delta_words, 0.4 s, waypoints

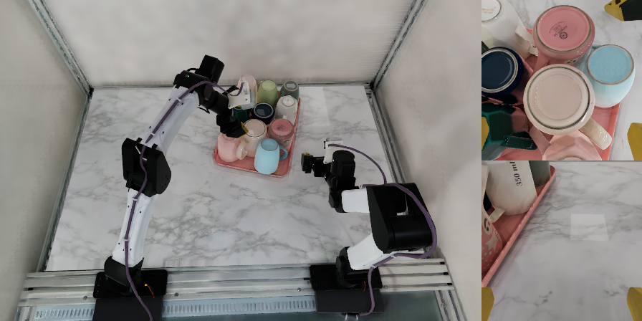R 280 897 541, -7 48 88, 100 1 8, 93. L 20 786 604, 70 71 7, 6 4 -100, 93. Camera 967, 1 87 50, 100 -1 0

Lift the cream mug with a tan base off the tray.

L right 36 down 87 away 3 tipnear 3 cw 1 tipright 2
